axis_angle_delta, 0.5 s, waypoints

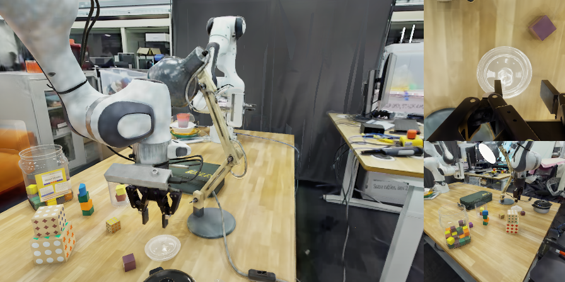R 545 -93 93, -3 0 -100, -27 96 1, 49. Camera 145 -471 479, 83 46 -31, 49 -87 2

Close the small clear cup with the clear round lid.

position: 1.0 -1.0 -1.6; rotation: -0.10 -0.98 -0.15 1.7; gripper: 4.8
